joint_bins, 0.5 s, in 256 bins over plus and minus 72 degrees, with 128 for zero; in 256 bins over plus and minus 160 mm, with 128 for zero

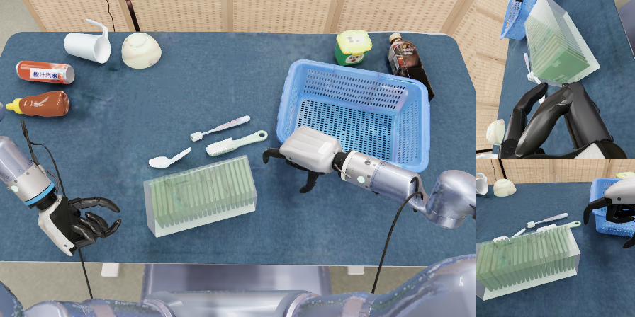R joints 11 -77 49 -114 -14 -6 -113, 311 -113 117, -36 47 -81, 62 76 17, 89, tips -37 79 129, -49 152 135, -46 76 90, -56 72 72, -63 75 50. L joints -43 -70 -26 -61 -141 84 75, 232 238 106, 49 -72 -48, -65 6 -76, 19, tips 21 96 109, 46 114 133, 39 78 82, 46 78 64, 56 80 46. Camera -2 -6 795, 47 -1 -88, -2 -100 0

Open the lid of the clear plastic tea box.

130 122 126 133 126 128 126 252 128 128 128 128 128 128 128 128 128 128 128 128 128 128 128 126 122 128 130 129 124 124 44 128 128 128 128 128 128 128 128 128 128 128 128 128 128 128
